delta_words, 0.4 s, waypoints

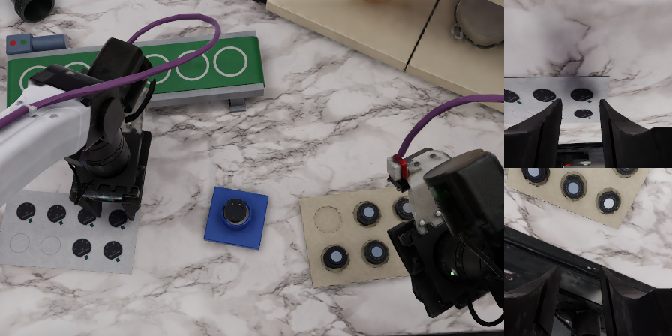R 219 736 144, -16 94 29, 87 0 49, 43. L -171 830 257, 0 100 0, 100 0 -9, 37. Camera 853, 1 94 35, 100 -1 0

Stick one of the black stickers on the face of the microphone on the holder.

R right 0 open 1 L right 1 down 21 near 2 cw 1 close 1
